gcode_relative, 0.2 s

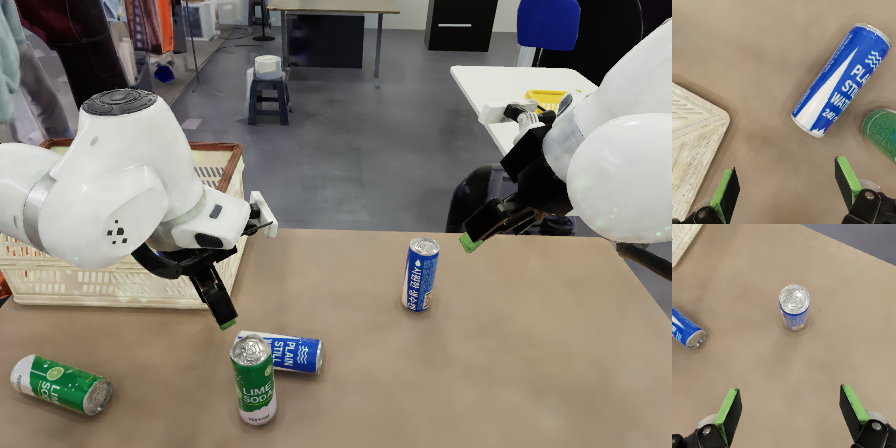R 442 -187 236, 39 28 -88, 52 -85 -4, 88. L 424 197 112, 20 -11 -97, -82 -57 -11, 87. Camera -80 20 609, 82 1 -57, 2 -100 2

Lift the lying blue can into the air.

T1 G91 G1 X-12.9 Y17.3 Z23.8 A5.2 B9.0 C-6.2 S87.6
T2 G91 G1 X2.8 Y-17.8 Z-6.4 A2.7 B8.0 C-11.1 S87.4
